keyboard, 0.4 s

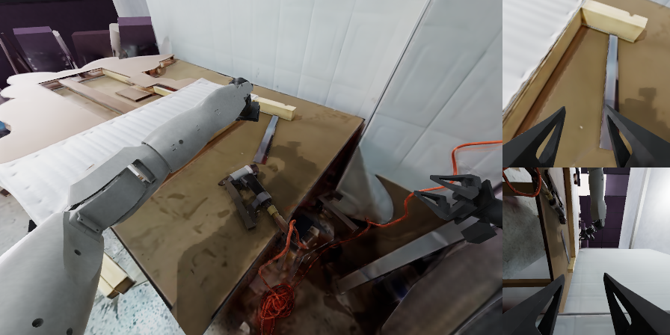R 445 368 309, -84 -1 55, 0 -100 -1, 61. L -16 409 712, 9 78 61, 99 0 -14, 61. Base. Camera 545, 0 70 72, 100 0 0

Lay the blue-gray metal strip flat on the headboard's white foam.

R> z2 B 2 1 -2.3
